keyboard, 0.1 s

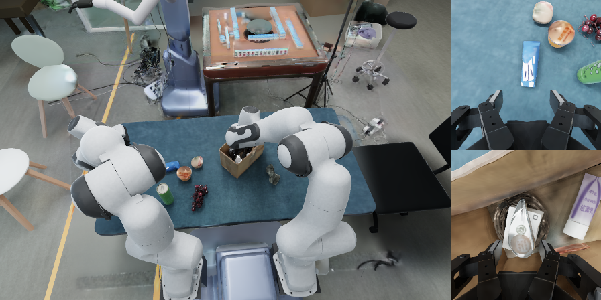R 48 1092 680, -14 98 -15, 88 20 44, 53. L -462 961 622, 35 92 16, 42 0 -91, 65. Camera 1169, -2 83 56, 100 2 0

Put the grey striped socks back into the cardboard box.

R> r10
